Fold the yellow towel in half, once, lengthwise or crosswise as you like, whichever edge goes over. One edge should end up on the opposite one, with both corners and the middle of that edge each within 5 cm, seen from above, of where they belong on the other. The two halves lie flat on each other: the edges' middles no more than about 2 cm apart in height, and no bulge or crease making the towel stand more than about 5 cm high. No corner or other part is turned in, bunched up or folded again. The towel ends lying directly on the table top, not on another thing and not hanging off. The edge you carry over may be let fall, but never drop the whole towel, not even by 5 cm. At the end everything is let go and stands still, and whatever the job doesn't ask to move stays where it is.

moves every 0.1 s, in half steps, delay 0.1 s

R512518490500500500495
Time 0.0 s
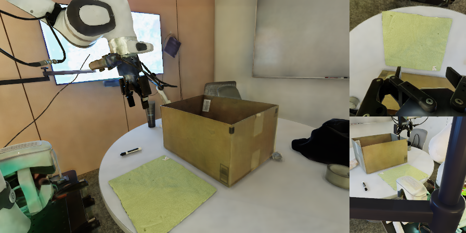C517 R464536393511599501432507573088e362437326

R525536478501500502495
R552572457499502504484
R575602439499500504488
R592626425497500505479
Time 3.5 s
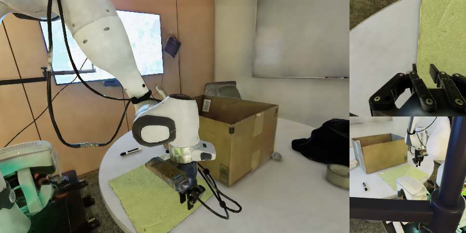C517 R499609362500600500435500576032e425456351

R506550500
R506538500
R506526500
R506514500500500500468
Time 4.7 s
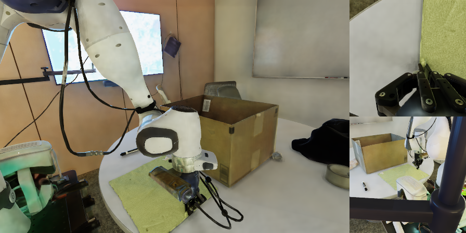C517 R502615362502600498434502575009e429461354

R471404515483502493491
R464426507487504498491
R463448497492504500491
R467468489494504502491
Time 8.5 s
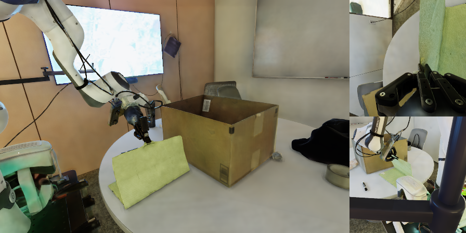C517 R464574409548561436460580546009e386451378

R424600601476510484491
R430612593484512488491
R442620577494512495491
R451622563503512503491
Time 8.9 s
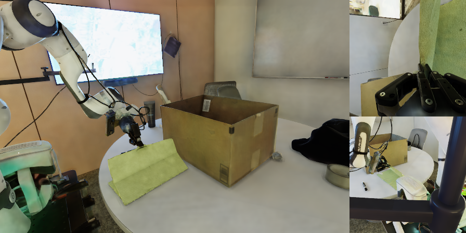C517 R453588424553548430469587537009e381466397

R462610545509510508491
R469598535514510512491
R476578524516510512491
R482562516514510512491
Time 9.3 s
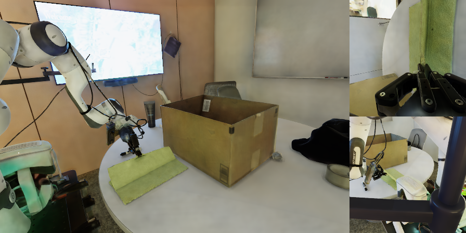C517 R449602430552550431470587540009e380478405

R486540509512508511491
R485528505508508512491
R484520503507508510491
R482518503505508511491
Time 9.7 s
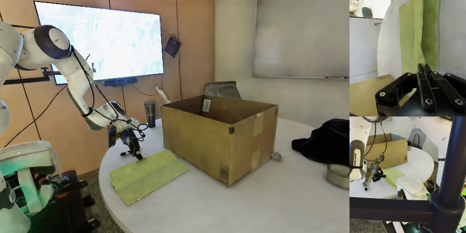C517 R449607431551552432469585543009e381480406

R482518503505506511491
R482516502505506509491
R485514500504504507491
R492508500502504506491
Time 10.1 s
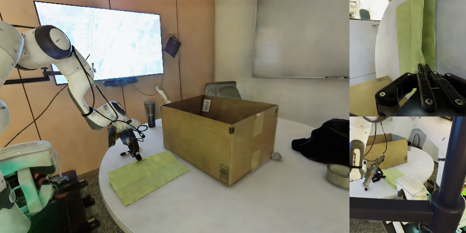C517 R447608432549555432468584545009e382481406

R496504499
hold
hold
hold
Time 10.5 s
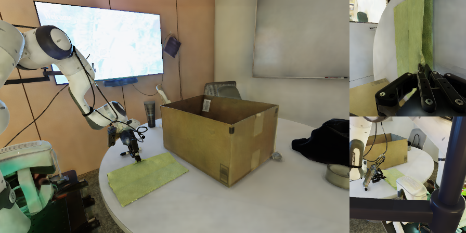C517 R447609432546556432468583546009e382481406

R499496503498498501527
R497494503500498500527
R488468516511498507539
R479442527521496514530
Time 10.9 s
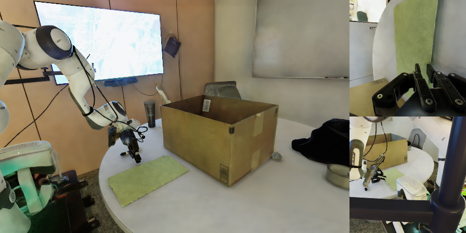C517 R446609432546557432467582546025e382479405

R475394529535496527540
R474350517547496536534
R481322493555496542540
R487308471560496544530
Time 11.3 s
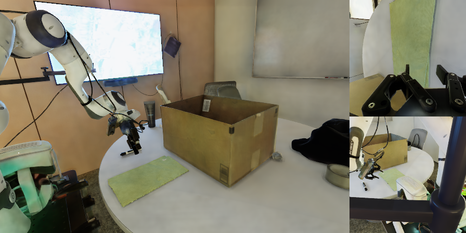C517 R445598440541571443458570557062e384468397

R487330452554496540521
R483358445549494535511
R474416449530494524500
R467464462517494514500
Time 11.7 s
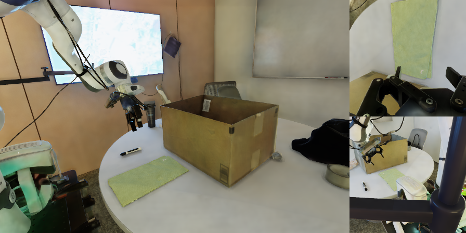C517 R449572439526590465446544572088e387448373

R466498473506496506500
R469514482
R477516486
R484512488
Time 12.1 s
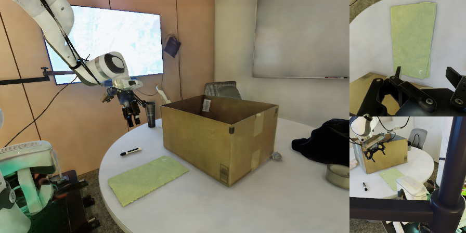C517 R446568436523592470444538573088e386443365

R489506491
R493500492
R494496495
R497494497
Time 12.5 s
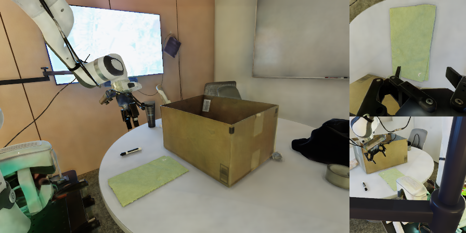C517 R445570435523592470443538573088e386443365

R497494499
hold
hold
hold
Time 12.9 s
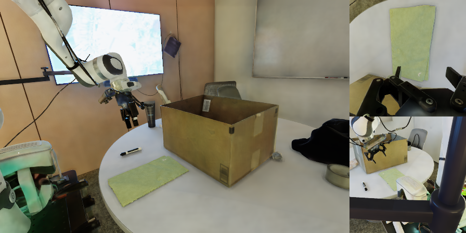C517 R444569435523593470443537573088e386443364

hold
hold
hold
hold
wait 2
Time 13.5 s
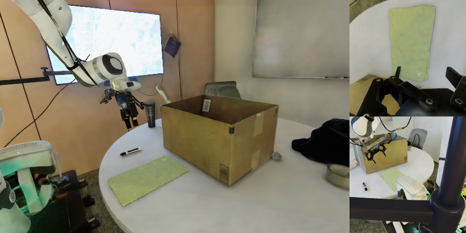C517 R444569435523593470443537573088e386443364

hold
hold
hold
hold
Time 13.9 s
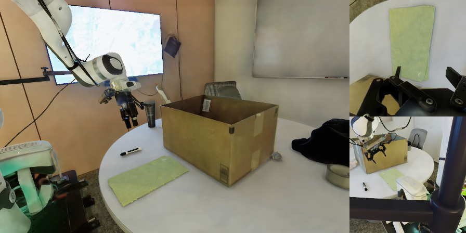C517 R444569435523593470443537573088e386443364

hold
hold
hold
hold
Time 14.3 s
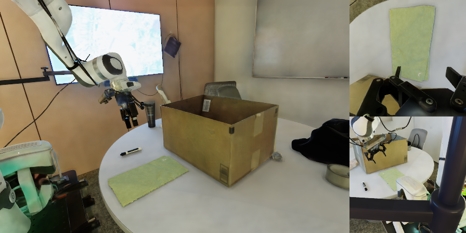C517 R444569435523593470443537573088e386443364

done
